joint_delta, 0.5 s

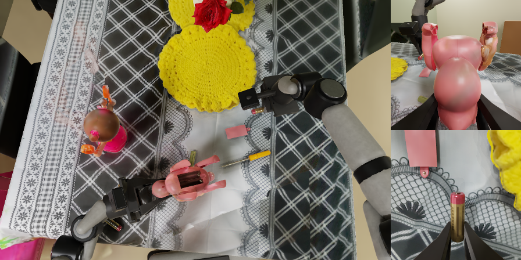R joints -45 13 -34 -46 -37 2 -75, 621 -170 38, -3 13 -99, 99 12 -1, 13. L joints -11 52 -46 -80 51 -47 -63, 433 118 89, 20 -98 6, -98 -20 -1, 36. Torso joints 616. Base. Camera 359 96 804, 28 -8 -96, -11 -99 5

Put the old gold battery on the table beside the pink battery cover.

R515468551542442472509487 L500500500500500500500464 B500500500
